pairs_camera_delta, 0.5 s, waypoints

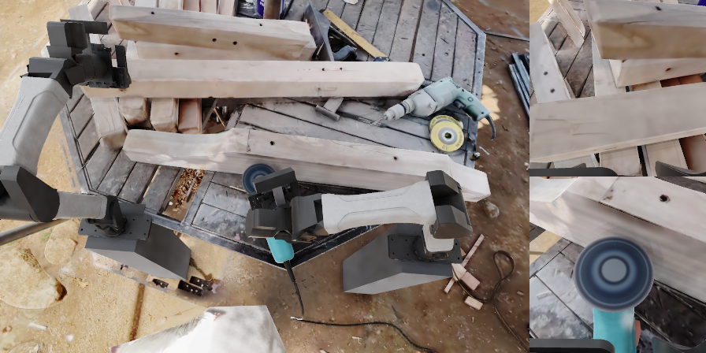R 24 87 845, -25 -33 91, 94 -31 14, 73. L -402 -257 861, 3 -40 91, 100 7 0, 74. Camera 901, 1 -41 -91

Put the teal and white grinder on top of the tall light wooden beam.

R: position x=-2 y=+28 z=+68 rotation rx=+0.3 ry=-0.8 rz=-0.2 | L: position x=+0 y=+0 z=+0
